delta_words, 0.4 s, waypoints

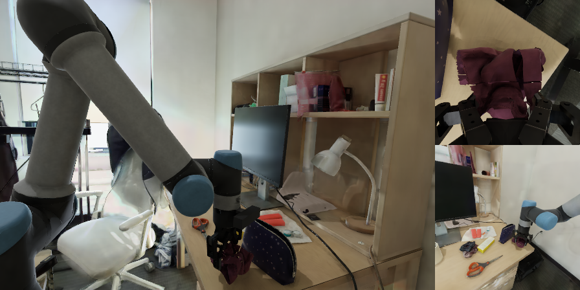R 31 389 551, 0 100 0, -62 0 -78, 58. Camera 451, 0 13 99, 100 -2 0

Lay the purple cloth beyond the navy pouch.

R left 1 up 121 near 1 ccw 15 close 14
